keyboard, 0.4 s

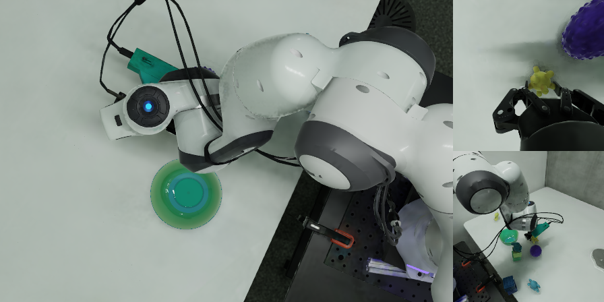R -164 1329 135, -12 99 6, 88 14 -45, 66. Camera 1363, 0 100 4, 100 0 0

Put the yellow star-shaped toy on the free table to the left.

> r29 x41
